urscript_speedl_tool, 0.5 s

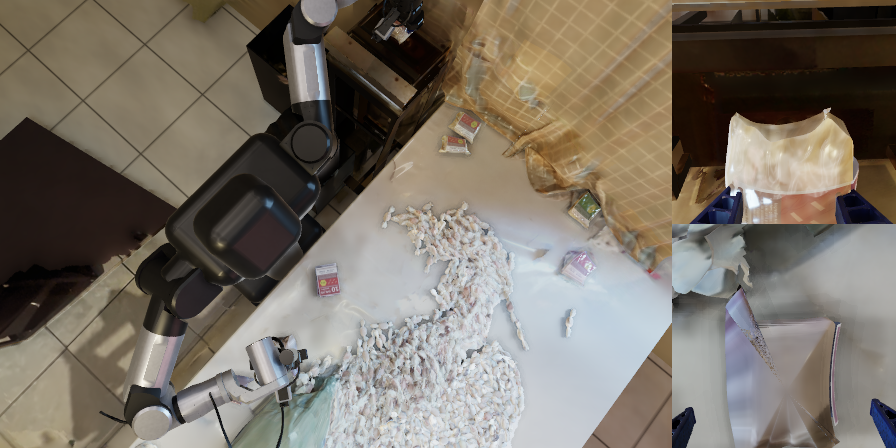R -160 1342 -137, 3 99 -11, -98 1 -19, 97. L 191 1116 817, 4 99 10, -74 -4 67, 47. Camera 1411, 0 98 20, 100 0 0

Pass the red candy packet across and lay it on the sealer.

speedl(in_tool([-0.008, -0.002, 0.080, 0.00, 0.00, 0.01]), a=5) # right
rq_move(14) # right
speedl(in_tool([-0.019, 0.103, 0.138, -0.61, 0.01, 0.07]), a=5) # left
rq_move(251) # left
